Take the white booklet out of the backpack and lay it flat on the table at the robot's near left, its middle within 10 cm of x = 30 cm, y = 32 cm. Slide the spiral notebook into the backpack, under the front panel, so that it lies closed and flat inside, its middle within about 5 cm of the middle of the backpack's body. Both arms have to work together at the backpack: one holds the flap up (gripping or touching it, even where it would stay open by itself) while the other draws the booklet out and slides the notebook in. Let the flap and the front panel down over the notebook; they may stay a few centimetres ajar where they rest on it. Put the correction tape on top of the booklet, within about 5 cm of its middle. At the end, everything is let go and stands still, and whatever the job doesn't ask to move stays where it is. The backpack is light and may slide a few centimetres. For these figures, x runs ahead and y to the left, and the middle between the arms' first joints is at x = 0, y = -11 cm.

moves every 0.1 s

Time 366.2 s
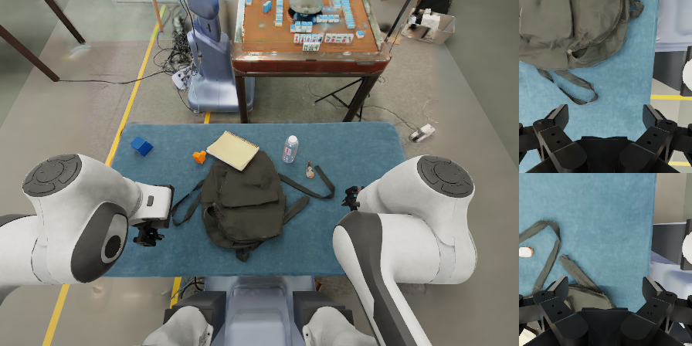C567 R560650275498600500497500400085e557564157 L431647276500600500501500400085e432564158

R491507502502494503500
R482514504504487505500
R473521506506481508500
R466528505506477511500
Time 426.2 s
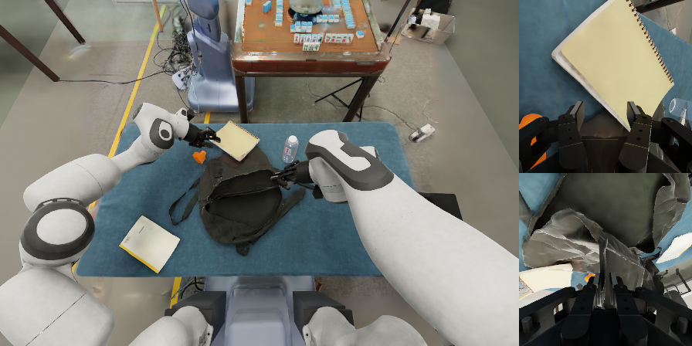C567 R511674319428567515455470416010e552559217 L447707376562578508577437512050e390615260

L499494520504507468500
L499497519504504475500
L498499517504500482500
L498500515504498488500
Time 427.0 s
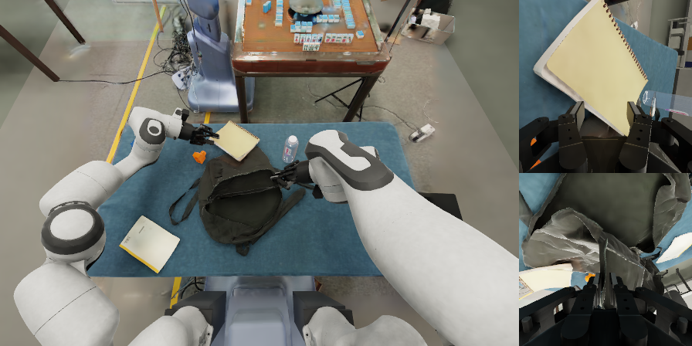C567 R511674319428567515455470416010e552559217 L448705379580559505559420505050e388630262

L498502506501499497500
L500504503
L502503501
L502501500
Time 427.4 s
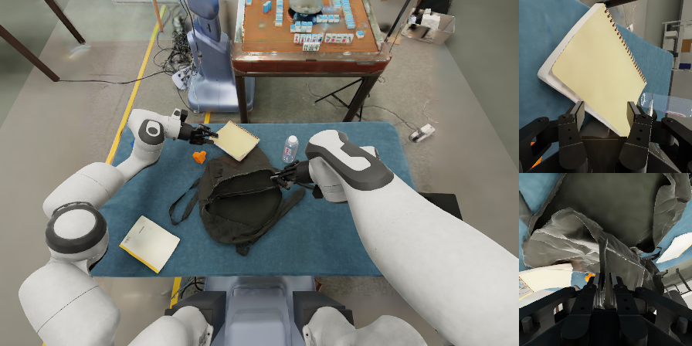C567 R511674319428567515455470416010e552559217 L447706380582557506557418505050e388633262

L502498500
L501497500
L500498500
hold
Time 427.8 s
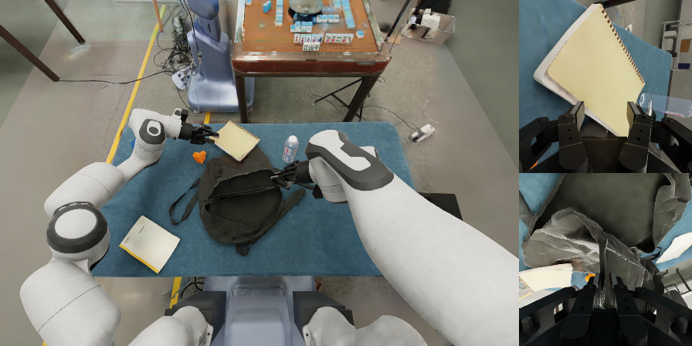C567 R511674319428567515455470416010e552559217 L448706381582557506556418505050e388633262

L498500499
L498500498
L498500498
L498500498
L498500498
L498501498
L499501498
L499501498
L501501498
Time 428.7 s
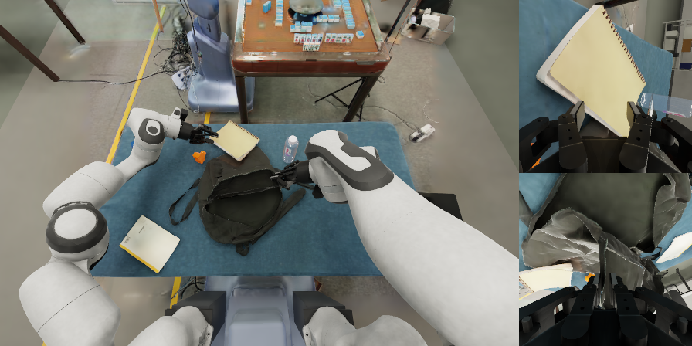C567 R511674319428567515455470416010e552559217 L447706381582557506557418505050e388632262

L501501498
L502501499
hold
hold
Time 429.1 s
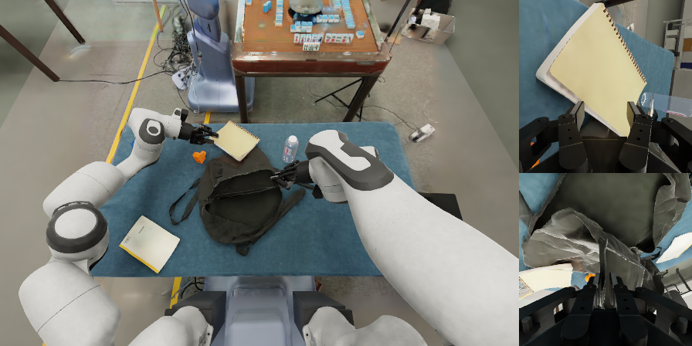C567 R511674319428567515455470416010e552559217 L447706380581558506558418505050e388632262

hold
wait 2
Le506488503
Le515477507
Le525467510
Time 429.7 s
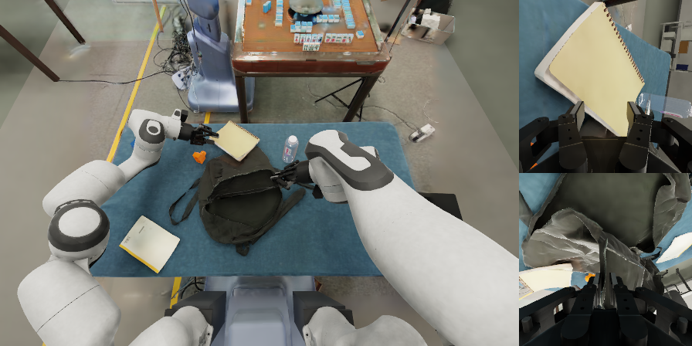C567 R511674319428567515455470416010e552559217 L447706380583556506555417507050e391629263

L499500501502501502500e533464512
L500497501502501502500e538465513
L502497500e541471513
L502499500e543478513
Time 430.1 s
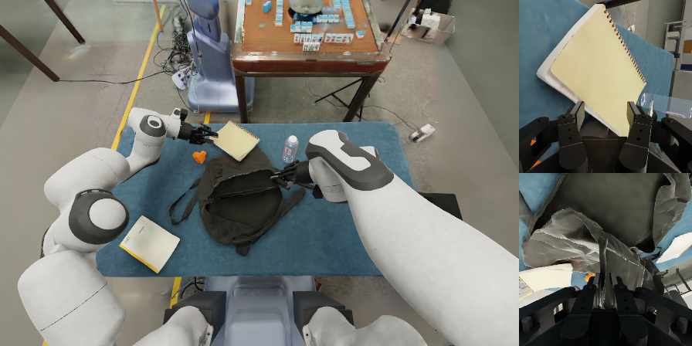C567 R511674319428567515455470416010e552559217 L447706380581558506558419506050e399619267

L502502500e545486513
L501503502
L501503503
L501500504
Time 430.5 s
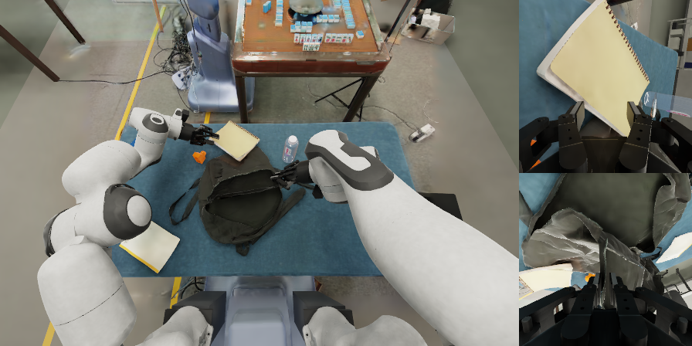C567 R511674319428567515455470416010e552559217 L448707380580559505559420506050e410615269

L499497504501499497500
L497497503
L498498503
L501500502
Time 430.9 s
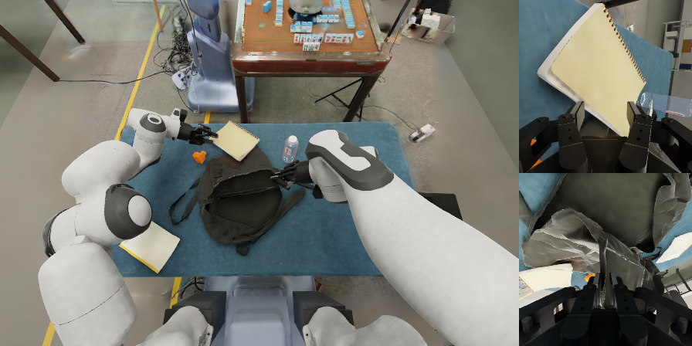C567 R511674319428567515455470416010e552559217 L447706380582557506557418506050e410615269

L503501502
L504502501
L502502501
hold
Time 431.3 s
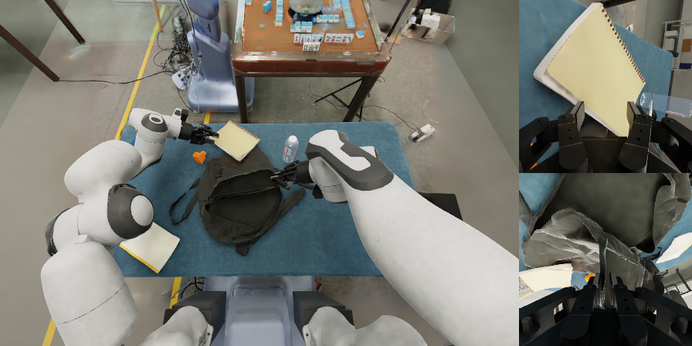C567 R511674319428567515455470416010e552559217 L448706380582557506557418505050e411616270

hold
L498500500
hold
hold
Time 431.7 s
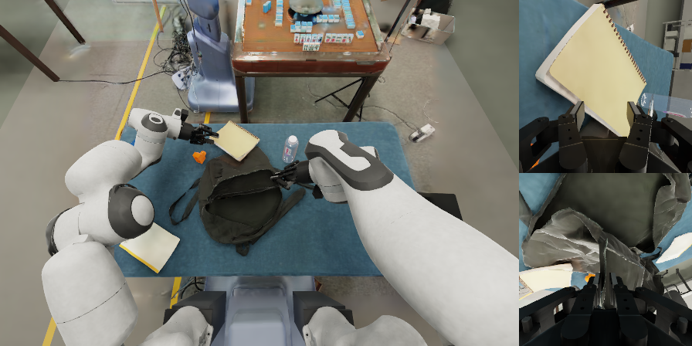C567 R511674319428567515455470416010e552559217 L447706381582558506557418505050e411616270

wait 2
L497507496500502500500
L494514494500503500500
L493516493500504500500
L493518493500504500500
L495518494500504500500
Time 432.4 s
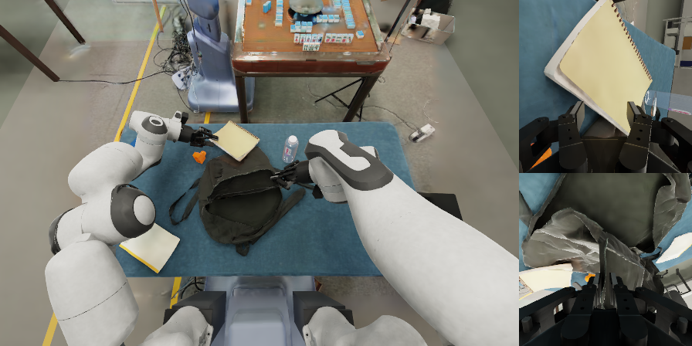C567 R511674319428567515455470416010e552559217 L446710379582557505557418505050e411618270

L496514495501503500500
L497512497
L498510497
L498508498
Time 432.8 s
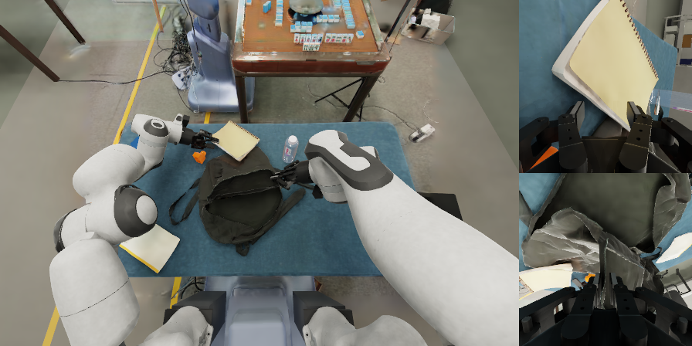C567 R511674319428567515455470416010e552559217 L446714378582556504556417504050e410621271

L498507499
L498506499
L498506500
L498506500
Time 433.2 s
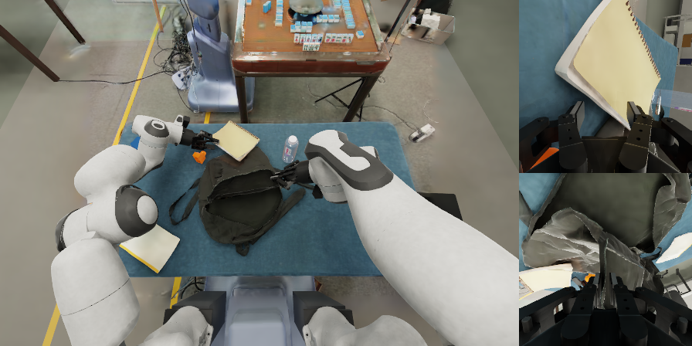C567 R511674319428567515455470416010e552559217 L446715378583556504556417504050e410622271

L498507500
L499507500
L499506500
L499505499
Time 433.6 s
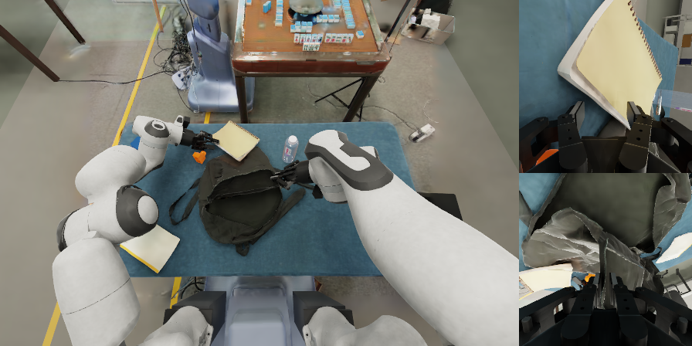C567 R511674319428567515455470416010e552559217 L446716378583556504556417504050e410623271

L499505499
L499505499
L499505499
L499505499
L499505499
L499504500
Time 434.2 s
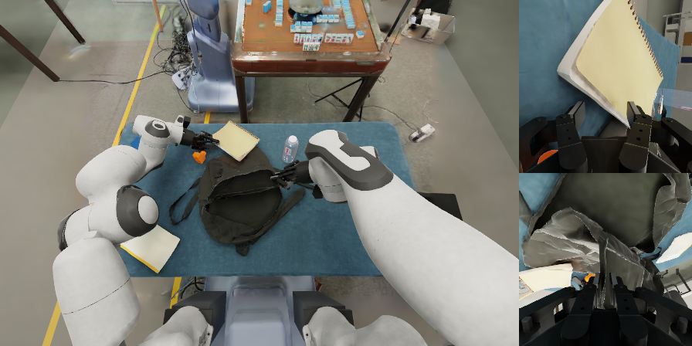C567 R511674319428567515455470416010e552559217 L446716378582557503557418503050e410623271

L499504500
L498503500
L498502500
L498502500
L498502500
L499500500
L500498500
L503498500
L506498500
L507498500
L510498501
L513498501
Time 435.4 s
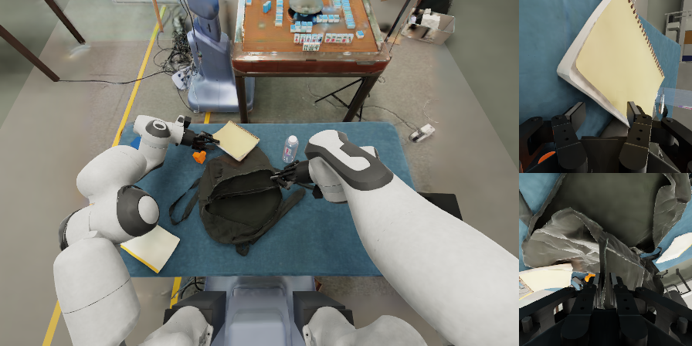C567 R511674319428567515455470416010e552559217 L447716378582557503557418502050e410623271

L514498501
L516499500
L517499499
L516499498
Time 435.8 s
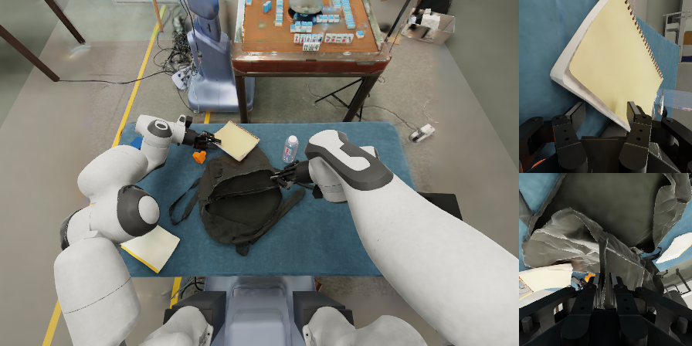C567 R511674319428567515455470416010e552559217 L448716379582557503557418501050e411623271

L517499498
L500500500500500500500
L500500500
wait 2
L500499500
L500497500
L500497500
L501497500
L503497501
L506497501
L509497502
L511497503
L514497504
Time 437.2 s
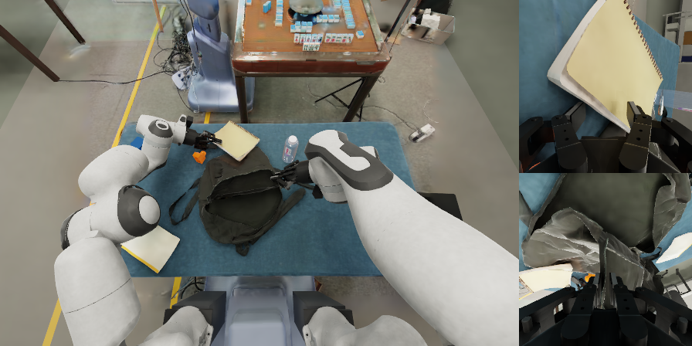C567 R511674319428567515455470416010e552559217 L449716379582557503557418501050e411623272

L517498504
L516498504
L515498504
L514498504
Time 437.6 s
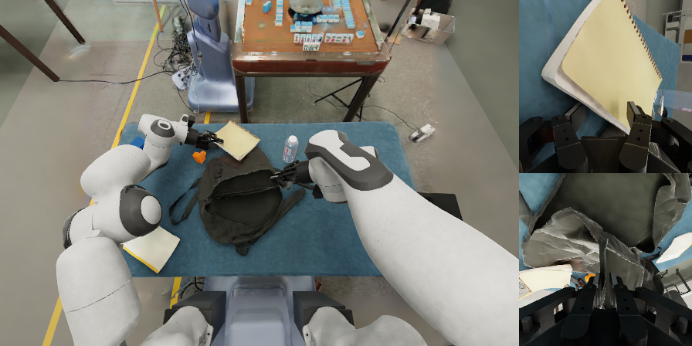C567 R511674319428567515455470416010e552559217 L451716379582557503557418500050e412624272

L512498504
L511498503
L510498503
L510498503
L510498503
L510498503
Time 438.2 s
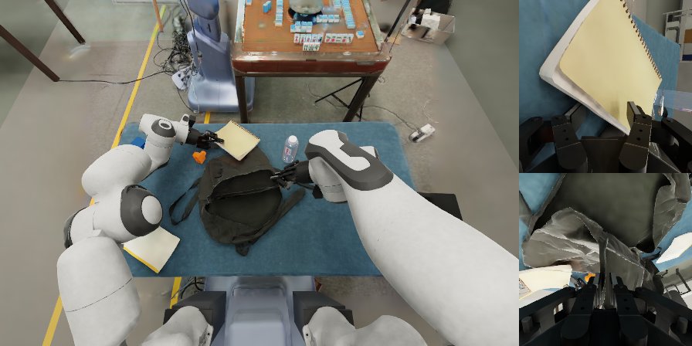C567 R511674319428567515455470416010e552559217 L452716379582557503557418500050e412624272

L509498503
L508498503
L507498502
L505497502
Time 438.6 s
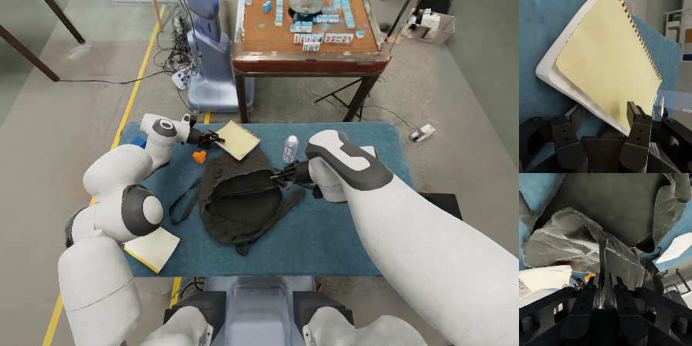C567 R511674319428567515455470416010e552559217 L453716380582557503557418500050e413624272

L504497502
L504497502
L503498501
L502498501
